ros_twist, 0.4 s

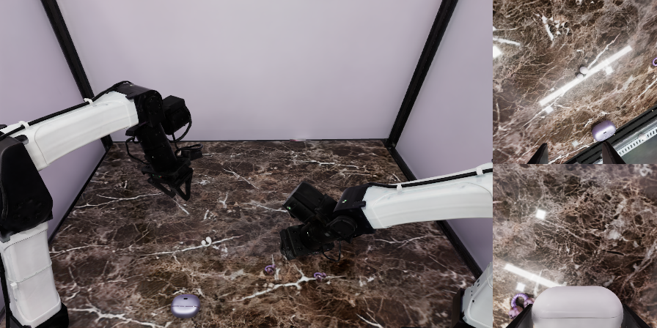R 217 -106 48, 33 26 -91, 31 -94 -15, 69. L 285 180 171, -11 -21 -97, -46 -85 24, 45. Camera -179 13 651, 77 0 -64, 0 -100 -1

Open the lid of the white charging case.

right_twist: {linear: {x: 0.012, y: 0.118, z: 0.026}, angular: {x: 0.36, y: -0.45, z: 0.37}}
right_gripper: {position: 0.063}
left_twist: {linear: {x: 0.000, y: 0.000, z: 0.000}, angular: {x: 0.00, y: 0.00, z: 0.00}}
left_gripper: {position: 0.044}
